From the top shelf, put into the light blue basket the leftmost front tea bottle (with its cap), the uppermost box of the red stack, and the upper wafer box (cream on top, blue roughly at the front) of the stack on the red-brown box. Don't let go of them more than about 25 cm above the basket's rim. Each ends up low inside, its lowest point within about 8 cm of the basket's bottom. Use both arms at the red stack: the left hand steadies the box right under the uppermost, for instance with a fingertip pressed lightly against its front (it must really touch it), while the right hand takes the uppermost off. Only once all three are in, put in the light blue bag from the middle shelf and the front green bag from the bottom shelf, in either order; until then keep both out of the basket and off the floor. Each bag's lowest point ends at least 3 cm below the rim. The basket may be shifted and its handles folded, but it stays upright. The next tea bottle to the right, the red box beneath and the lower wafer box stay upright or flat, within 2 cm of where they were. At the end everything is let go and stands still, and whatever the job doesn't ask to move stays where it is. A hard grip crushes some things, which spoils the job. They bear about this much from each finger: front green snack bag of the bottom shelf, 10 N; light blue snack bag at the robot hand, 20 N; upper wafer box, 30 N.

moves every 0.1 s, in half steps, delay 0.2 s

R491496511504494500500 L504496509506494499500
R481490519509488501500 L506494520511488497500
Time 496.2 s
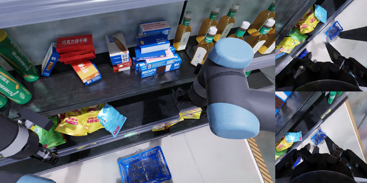C558 R549631309502600503589499455085 L425635272500600499591500458085

R455478545520474498460 L515484544523470493500
R432466568531462500460 L522476568535454489500
R402450597543444499460 L531464594549436481500
R378438620553432498490 L536454616560422476500
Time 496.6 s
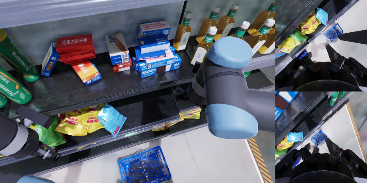C558 R546629312502600509592501461085 L426633275501600506594501465085

R362430635559424496460 L541446631567414471500
R352426644564420495460 L543440640570410466500
R347428648565418493460 L541438643573410463500
R347432648565418493460 L540436645574410461500
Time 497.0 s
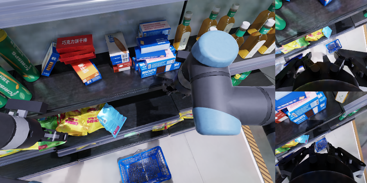C558 R532621327498595531599506489045 L430628290504595532600497497085

R352440648566420492467 L540436645573412458500
R356446648566420489481 L538436644572412455500
R371458636561428489493 L537436641573414454500
R384468626558434489495 L538436639573414451500
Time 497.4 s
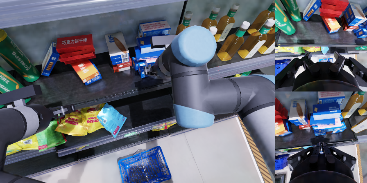C558 R514613345486583553597501524005 L435619308500579561592477530085

R411478598546448491500 L535438637575416448500
R432488575536460492500 L534438634576416446500
R456494548522474495500 L531446621571422450500
R475498529514484497499 L530452608566428454500
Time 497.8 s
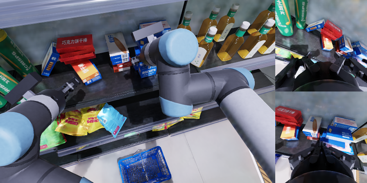C558 R501609360473571566587489547001 L439611325488558581570447548085

R486500515506492499499 L523464580554444463500
R493502507 L520474559541458471500
R496502502 L513484536526474481500
R497504501 L508492521516484489500
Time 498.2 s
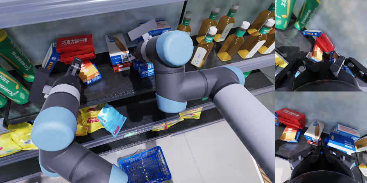C558 R498608363470567568584485552001 L442605338473539588544424547085

L505498510508492495500
L503500507
L502502504
hold
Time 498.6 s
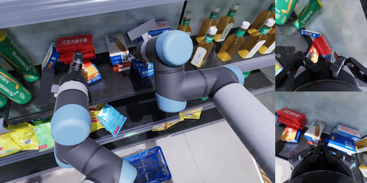C558 R498609363470567568584485552001 L443604340469534589538419545085

hold
hold
hold
hold
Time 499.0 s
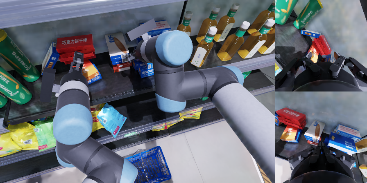C558 R498609363470567567584485553001 L443604341469534589538419545085

hold
R497504505507504500499
R495506508513506501499
R487514520526516504499
R481520531536522506499
R477526540541526506499
R473530547541526506499
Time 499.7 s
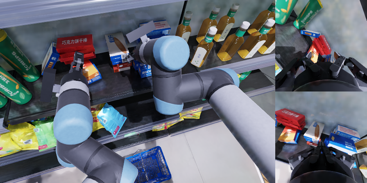C558 R497610365472562573586482548001 L443604341469534589538419545085

R478532547530520505499
R480532547521514504499
R485530540512508503499
R488526535506504501499
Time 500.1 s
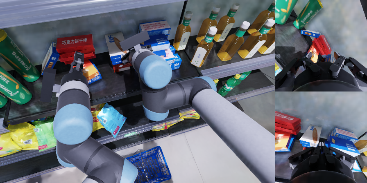C558 R494613370478549584590478536001 L443604341469534589538419545085

R489518521
R488510511
R483504497
R478500486
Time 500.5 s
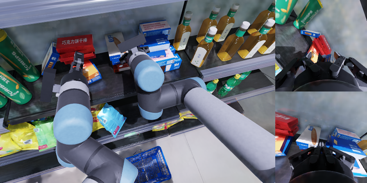C558 R492616374480547586591477534001 L443604341469534589538419545085

R473500479
R467498473
R464498471
R463498468
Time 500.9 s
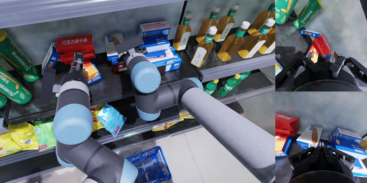C558 R489617372480547586591477534001 L443604341469534589538419545085

R463498468
R462498470
R467498473
R470498477
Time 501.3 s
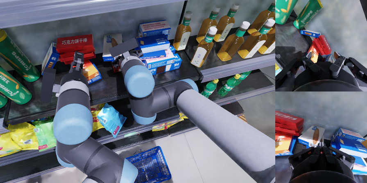C558 R484617368480547586591477534001 L443604341469534589538419545085

R478494482
R485492486
R493480489
R497470489498496499499
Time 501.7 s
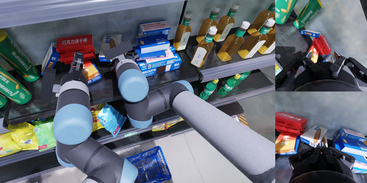C558 R482617366480547586591477534001 L443604341469534589538419545085

R493458489494482499499
R487452490489468495499
R472454492483444494540
R461456495476424492540
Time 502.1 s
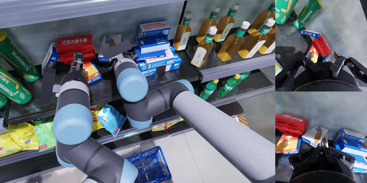C558 R481614364477549584590477538001 L443604341469534589538419545085

R449460494473406495540
R445462494470396495540
R443462493471392501540
R444462491474390505540
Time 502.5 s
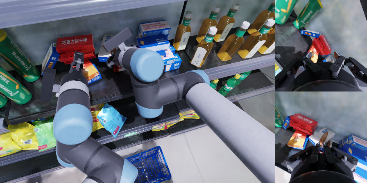C558 R475611364454559566571480567029 L443604341469534589538419545085

R444462491476392509540
R444462491478394512540
R448464493479402515533
R452464494482410517519
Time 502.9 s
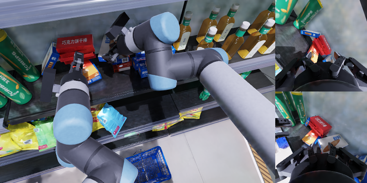C558 R468607363430565531533490594066 L443604341469534589538419545085

R463470496485430517505
R472474496489446514500
R482482498494466510500
R490488501496480507500
